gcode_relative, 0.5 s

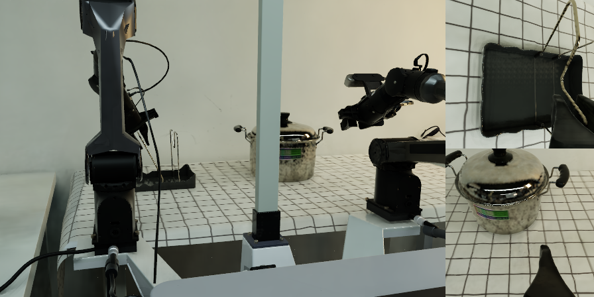R 174 -303 192, 86 -3 -51, -3 -100 0, 44. L 387 216 129, 48 -40 -78, -3 -90 44, 14. Camera -736 299 326, 95 -26 -19, -27 -96 1

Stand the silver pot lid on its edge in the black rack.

T1 G91 G1 X0.0 Y0.0 Z0.0 A0.0 B0.0 C0.0 S44.1
T2 G91 G1 X-2.2 Y0.9 Z1.2 A0.1 B-0.2 C-0.2 S45.9
